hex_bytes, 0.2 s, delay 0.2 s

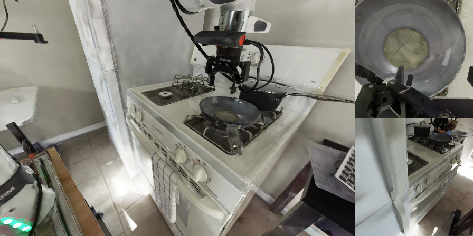R 165 152 450, 3 100 3, -63 0 78, 88. Camera 284, 2 53 85, 100 -4 0

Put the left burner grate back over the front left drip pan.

74F94D8148067A680D000
